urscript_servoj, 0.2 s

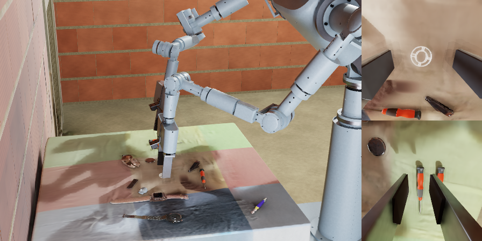R joints 14 77 22 -78 48 87 47, 545 -124 78, 21 4 -98, 17 -99 -1, 31. L joints -164 -108 128 -70 -2 98 -42, 565 106 30, 10 -1 -100, 1 -100 1, 88. Camera 820 1725 865, -18 -91 -37, -98 19 0
servoj([0.2454, 1.3439, 0.3763, -1.3597, 0.8362, 1.5118, 0.8271]) # right
rq_move(167) # right
servoj([-2.8676, -1.8791, 2.2407, -1.2151, -0.0328, 1.7094, -0.7413]) # left
rq_move(0) # left

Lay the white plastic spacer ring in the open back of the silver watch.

servoj([0.2409, 1.3426, 0.3737, -1.3566, 0.8331, 1.5103, 0.8297]) # right
rq_move(170) # right
rq_move(3) # left
